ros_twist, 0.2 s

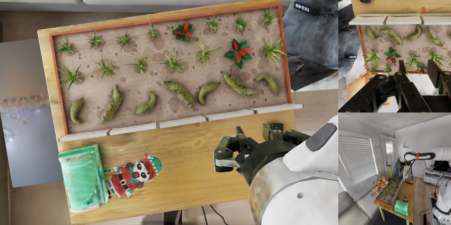R 539 -46 316, 22 -7 -97, -11 99 -10, 36. Camera 602 102 777, -6 -5 -100, 0 -100 5

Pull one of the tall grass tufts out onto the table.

twist: {linear: {x: 0.027, y: 0.080, z: 0.037}, angular: {x: 0.06, y: 0.03, z: 0.05}}
gripper: {position: 0.037}
